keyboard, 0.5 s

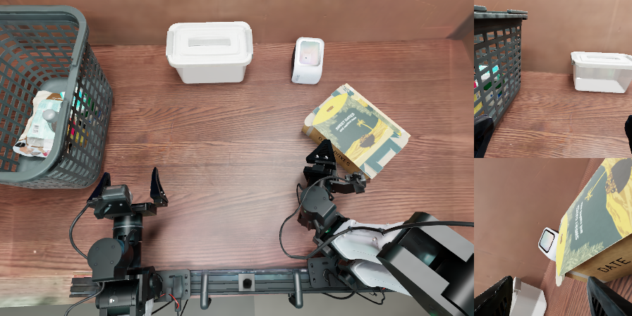R 230 654 247, 33 10 94, 36 91 -22, 59. L -233 594 165, -10 3 99, 99 -2 10, 99. Camera 792, 0 94 33, 100 0 0

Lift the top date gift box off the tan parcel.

R> d3 f28 s7 i9 e12 j13 x8
